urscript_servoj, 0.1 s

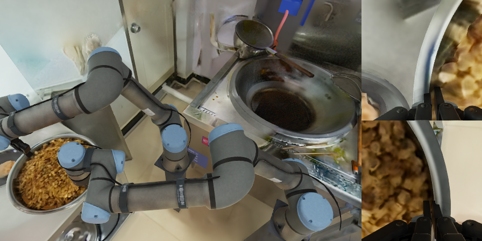R joints 34 -141 -47 -72 86 119, -362 502 114, -5 20 -98, 7 -98 -20, 4. L joints -315 -121 -74 -81 97 -235, -400 843 123, 0 -16 -99, 15 -98 16, 6. Camera -443 -9 963, 54 33 -77, 53 -85 0
servoj([0.5980, -2.4542, -0.8180, -1.2484, 1.4991, 2.0683]) # right
rq_move(243) # right
servoj([-5.5001, -2.1126, -1.2973, -1.4154, 1.6887, -4.1005]) # left
rq_move(239) # left

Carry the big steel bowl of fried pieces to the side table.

servoj([0.5981, -2.4539, -0.8188, -1.2463, 1.4980, 2.0684]) # right
rq_move(248) # right
servoj([-5.5009, -2.1147, -1.3006, -1.4109, 1.6912, -4.1022]) # left
rq_move(249) # left
